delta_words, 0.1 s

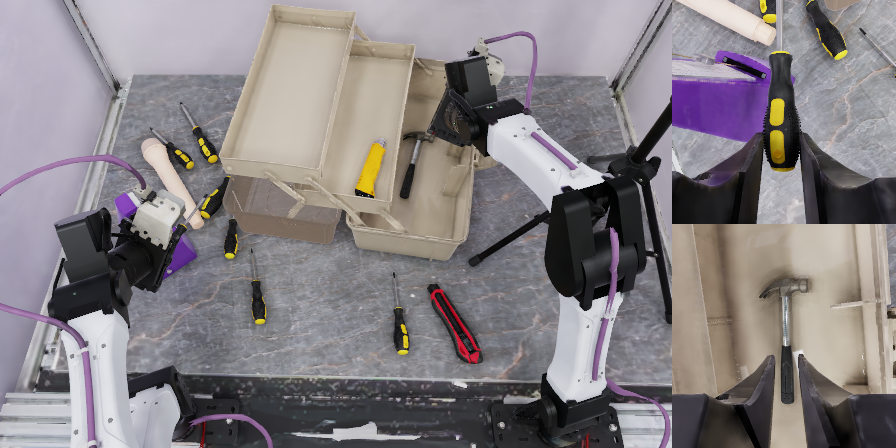R 174 824 677, -3 69 72, 92 31 -26, 19. L -308 810 411, 22 64 74, 87 22 -44, 24. Camera 962, -2 87 50, 100 3 0

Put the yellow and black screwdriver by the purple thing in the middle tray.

R left 10 up 32 near 46 tipaway 1 ccw 4 tipright 1 close 1 L right 4 up 66 away 1 tipnear 4 ccw 5 tipright 4 close 24
